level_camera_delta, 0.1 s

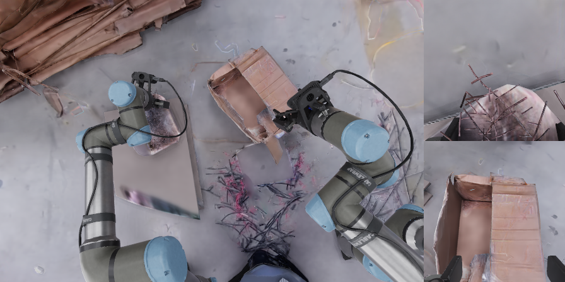R 145 796 112, -34 85 40, 77 1 63, 87. L -334 1044 146, 1 100 5, 98 0 -17, 88. Camera 1110, -10 100 -1, 100 10 0

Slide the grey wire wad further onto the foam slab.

R500500500500500500501 L498500486
